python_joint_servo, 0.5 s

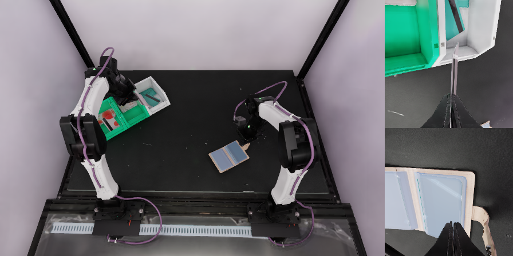R joints 11 106 72 -62 -17 -19, 289 -202 53, -16 25 -95, 46 -84 -30, 0. L joints 4 112 103 -62 21 -36, 448 268 170, 32 -36 -88, 51 -72 48, 0. Camera -171 -12 956, 51 3 -86, 2 -100 -2
right.servo_j([0.195, 1.858, 1.257, -1.085, -0.288, -0.332])
right.gripper.move(0.000)
left.servo_j([0.062, 1.960, 1.795, -1.080, 0.375, -0.634])
left.gripper.move(0.000)

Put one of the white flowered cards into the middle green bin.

left.servo_j([0.140, 2.246, 2.216, -1.382, 0.305, -0.519])
